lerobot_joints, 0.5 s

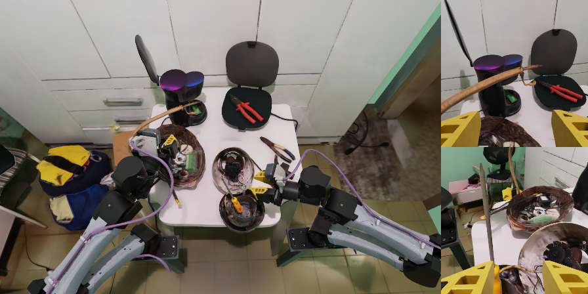R joints 53 31 30 -15 -13 -4, 128 -74 243, 38 89 -27, 92 -39 0, 34. L joints -37 35 47 -15 -22 -2, 246 204 359, 97 -25 -7, -25 -97 0, 51. Camera -178 38 957, 53 -1 -85, -5 -100 -2
{"right_j1.pos": 53.2, "right_j2.pos": 30.9, "right_j3.pos": 30.0, "right_j4.pos": -15.0, "right_j5.pos": -12.9, "right_j6.pos": -3.7, "right_grip.pos": 37, "left_j1.pos": -36.8, "left_j2.pos": 35.1, "left_j3.pos": 46.6, "left_j4.pos": -15.5, "left_j5.pos": -22.4, "left_j6.pos": -1.7, "left_grip.pos": 55}

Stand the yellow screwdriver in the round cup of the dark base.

{"right_j1.pos": 52.7, "right_j2.pos": 30.5, "right_j3.pos": 32.2, "right_j4.pos": -18.0, "right_j5.pos": -15.0, "right_j6.pos": -3.9, "right_grip.pos": 37, "left_j1.pos": -36.8, "left_j2.pos": 35.1, "left_j3.pos": 46.6, "left_j4.pos": -15.5, "left_j5.pos": -22.4, "left_j6.pos": -1.7, "left_grip.pos": 56}
